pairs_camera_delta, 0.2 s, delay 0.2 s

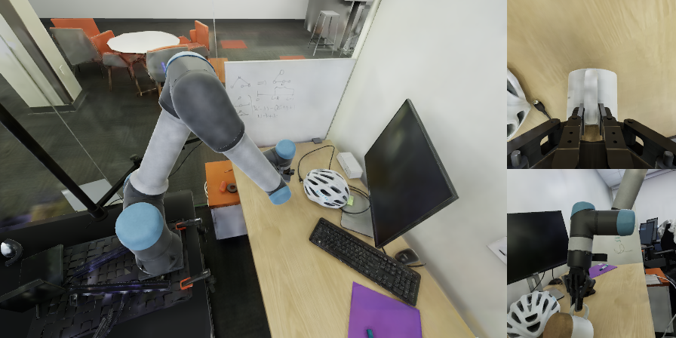R 132 29 1032, 3 37 93, -97 -20 11, 15. Camera 913, 5 -68 -74

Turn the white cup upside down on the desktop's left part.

position x=-9 y=+32 z=-17 rotation rx=+11.7 ry=+2.5 rz=-1.4 grip=-15
